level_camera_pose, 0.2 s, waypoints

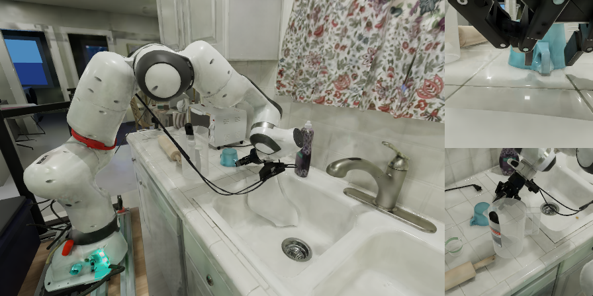R 87 428 861, -49 59 64, 79 -1 61, 41. Camera 658, 0 38 93, 100 0 0
R522607465451559564579499561041

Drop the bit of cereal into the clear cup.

R525598457455567559581503559040
